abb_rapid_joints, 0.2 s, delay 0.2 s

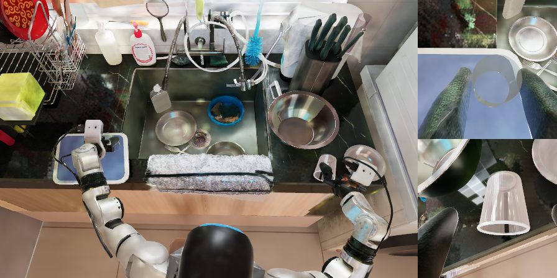R joints -21 -57 -28 5 81 71 -19, 350 -322 93, 82 2 -56, -20 -92 -33, 77. L joints -46 60 5 49 -16 52 -38, 373 422 61, 72 10 -69, 14 -99 0, 39. Camera -5 -6 862, 47 10 -88, 15 -99 -3
T_ROB_R: MoveAbsJ [-20.6,-56.5,-27.8,4.8,80.9,70.8,-18.7], vmax, fine, tool0;
T_ROB_R: g_MoveTo 77.4;
T_ROB_L: MoveAbsJ [-46.5,60.1,5.0,49.3,-15.6,51.5,-37.8], vmax, fine, tool0;
T_ROB_L: g_MoveTo 38.9;

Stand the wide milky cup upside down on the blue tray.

T_ROB_R: MoveAbsJ [-31.9,-58.6,-17.5,16.4,79.6,76.9,-20.7], vmax, fine, tool0;
T_ROB_R: g_MoveTo 78.0;
T_ROB_L: MoveAbsJ [-45.7,60.3,5.6,48.6,-15.9,52.4,-37.7], vmax, fine, tool0;
T_ROB_L: g_MoveTo 62.2;
